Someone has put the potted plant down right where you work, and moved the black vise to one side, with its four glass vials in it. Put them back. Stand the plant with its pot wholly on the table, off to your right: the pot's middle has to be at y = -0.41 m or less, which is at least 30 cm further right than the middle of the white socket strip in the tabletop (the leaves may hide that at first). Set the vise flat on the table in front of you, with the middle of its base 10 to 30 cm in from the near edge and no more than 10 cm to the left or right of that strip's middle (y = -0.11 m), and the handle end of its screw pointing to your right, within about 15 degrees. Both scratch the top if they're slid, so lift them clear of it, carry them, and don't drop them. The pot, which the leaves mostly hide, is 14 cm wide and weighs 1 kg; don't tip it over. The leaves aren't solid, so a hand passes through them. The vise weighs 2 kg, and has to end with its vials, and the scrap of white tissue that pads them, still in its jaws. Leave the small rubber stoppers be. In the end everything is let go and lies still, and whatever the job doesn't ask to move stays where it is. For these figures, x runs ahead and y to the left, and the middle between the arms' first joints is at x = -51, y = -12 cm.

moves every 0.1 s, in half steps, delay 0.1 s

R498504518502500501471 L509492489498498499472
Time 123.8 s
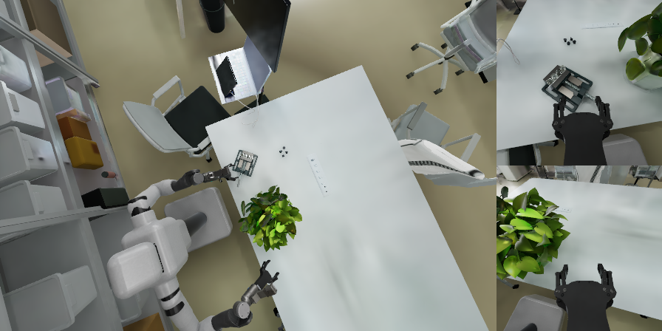C585 R533780133567558546557499418073e431769057 L484812267579558519522501403072e360805239

R499508537503502502471 L518482478496496500471
R496512556505502503481e529492506 L531472465494494499481
R495512565507502504500e536484503 L536464461495494497500
R495516565504502505500 L539464456493494496500e550504495
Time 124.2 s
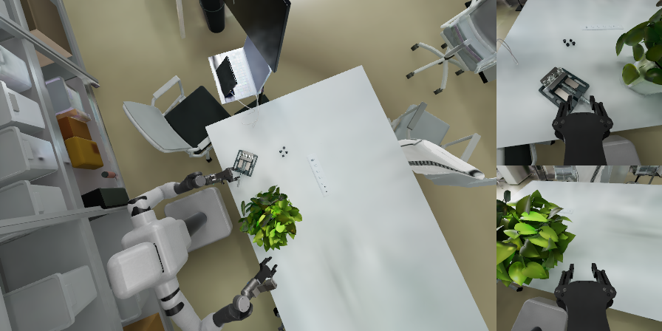C585 R533782141567558546555503417044e435770059 L487809263578559520526499404044e366806236

R495514570505502503500 L539464456493494496500
R495512572507502504500e538516530 L539470460497494498500
R495512572507500504500e537512528 L541474457495494497500
R497514566505502503500 L541478452492494498500
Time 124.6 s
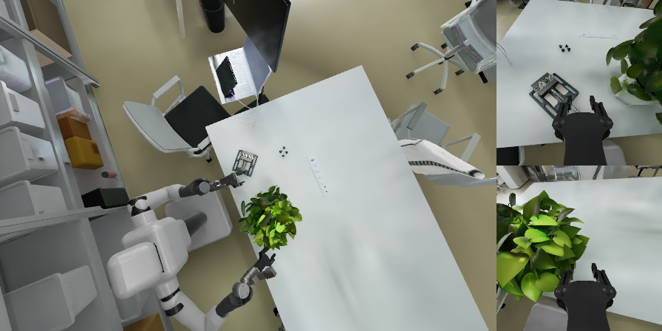C585 R533785154566558547553508415044e442773064 L495802255578558522532494405044e376807233

R496514568508502502500 L541482448490492496500
R495514570508502502500 L542482451493492496500
R499514567507502504500e528524546 L543486449493494496500e541494476
R497514569508502502500e527520545 L542486451491494495500e537492490
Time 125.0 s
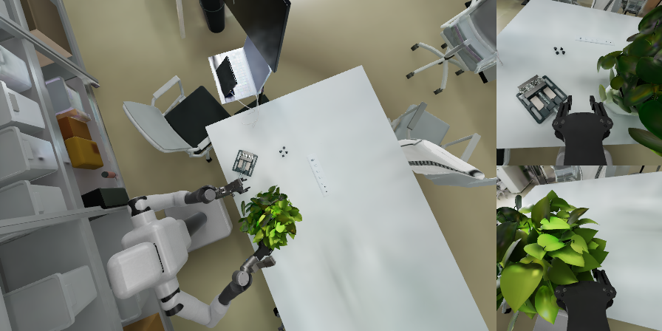C585 R532788167566558548551513415044e447780074 L502799246578557524537488408044e386806225

R499514567508504502500 L541488452493492496500
R493516569507502504500 L543490449493492496500
R496514568508502502500 L543490449493494496500e537488490
R498508541 L524494468e523494516
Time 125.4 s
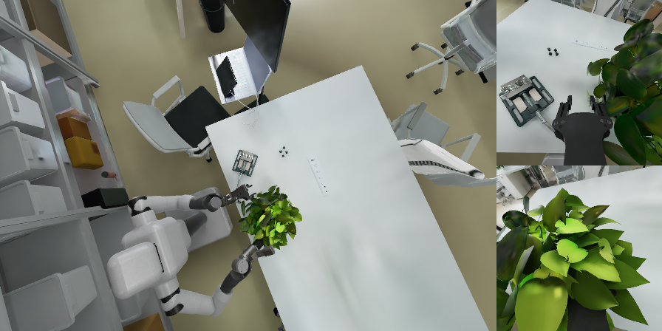C585 R532791181566556549549518414044e451784083 L511797237579556526542482411044e393805221

R498508534503502502500 L521494478499496497500
R501506536 L524496477499494497500
R495508542503502502500 L524496468497496498500
R499506525 L517496480e519494526
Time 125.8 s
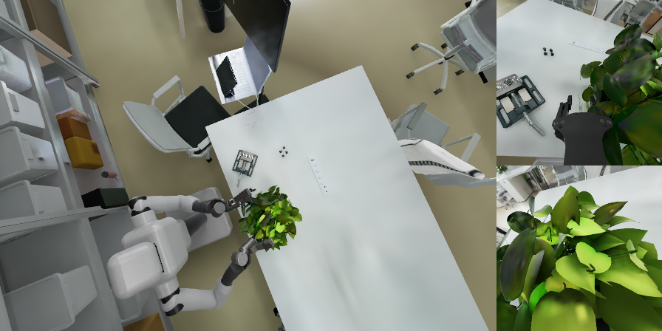C585 R531793189566556550547521414044e453787090 L515796231579555527545479413044e397803221

R500504519503500499500 L514496485498498499500e517494537
R502504520 L513494494
R499504521503500502500 L511498486499498497500
R498502518 L510498487
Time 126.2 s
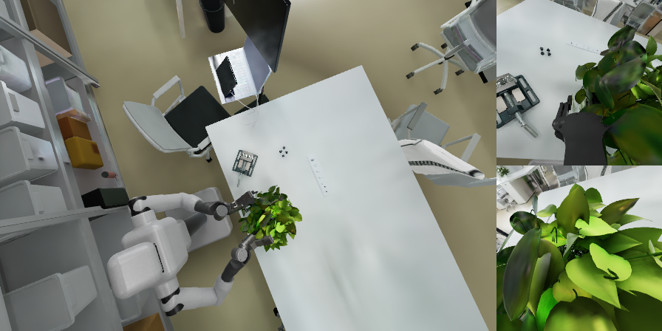C585 R531794193567555551547522414044e453789093 L518795229579555528546478414044e400802224

R501502514 L510498487e513494517
R501502514 L509496489498498499500e514492523
R501502514503502499500 L508498495
R500502512 L507500493
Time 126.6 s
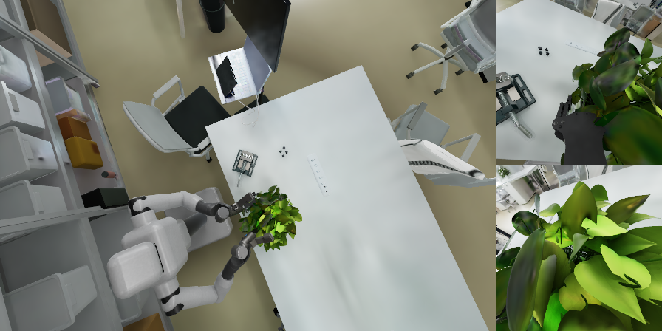C585 R531794196567555551546524415044e454789096 L520795226579554528547476415044e402801226

R499504506 L505500496
R499504502
hold
hold
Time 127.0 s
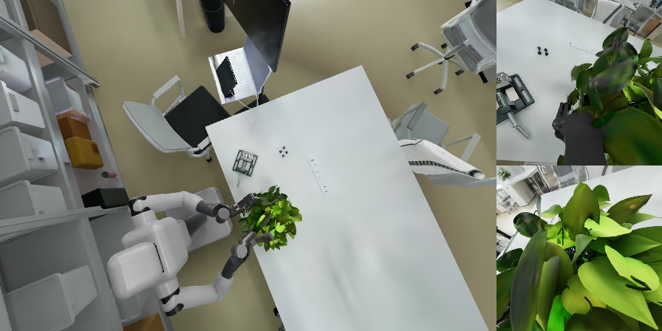C585 R531794197567554551546524414044e454790097 L521795226579554529547476415044e403801226

R499512502 L501510498
R497522501 L501520498
R496524500 L499526497
R498518499 L498520499
R499514497 L500516500e499498525
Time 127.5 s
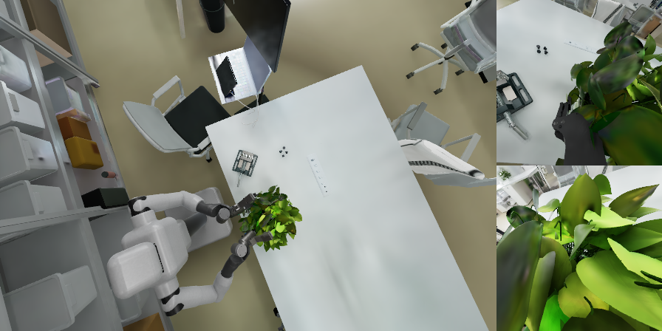C585 R530797197567554551546524415044e453790096 L521797225579554529547476415044e402801227

R499516497 L499516502e500498531
R501518498 L500516504
R500518500 L499516502
R501514498 L499514502
